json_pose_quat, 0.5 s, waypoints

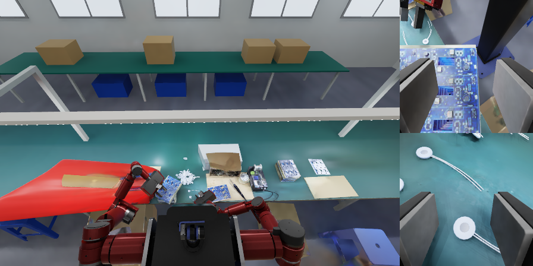R 416 -38 23, 66 38 -65, 57 -82 10, 41. L 367 223 196, -31 -54 -78, -87 49 1, 43. Camera -126 -19 1318, 69 -2 -73, -3 -100 1
{"right": {"position": [0.416, -0.038, 0.023], "rotation": [0.080, -0.860, -0.292, -0.411], "gripper": 0.041}, "left": {"position": [0.367, 0.223, 0.196], "rotation": [0.285, 0.479, -0.814, 0.164], "gripper": 0.043}}

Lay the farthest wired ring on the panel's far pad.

{"right": {"position": [0.416, -0.038, 0.044], "gripper": 0.040}}
